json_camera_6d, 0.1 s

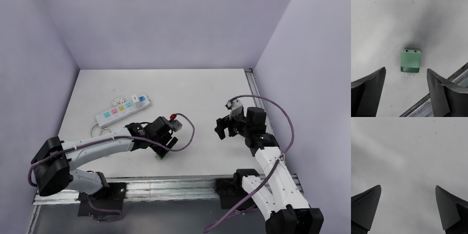R 225 35 816, -42 -32 85, 86 -45 26, 87. L -64 133 811, 33 16 93, 70 62 -36, 68. Camera 857, 2 -51 -86
{"right": {"position": [0.225, 0.035, 0.816], "rotation": [-0.295, -0.836, -0.462, 0.856, -0.446, 0.260], "gripper": 0.087}, "left": {"position": [-0.064, 0.133, 0.811], "rotation": [0.637, -0.765, -0.097, 0.696, 0.624, -0.355], "gripper": 0.068}}

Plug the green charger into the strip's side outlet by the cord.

{"right": {"position": [0.222, 0.041, 0.818], "rotation": [-0.297, -0.841, -0.452, 0.847, -0.451, 0.283], "gripper": 0.087}, "left": {"position": [-0.062, 0.140, 0.820], "rotation": [0.643, -0.760, -0.096, 0.688, 0.628, -0.364], "gripper": 0.068}}
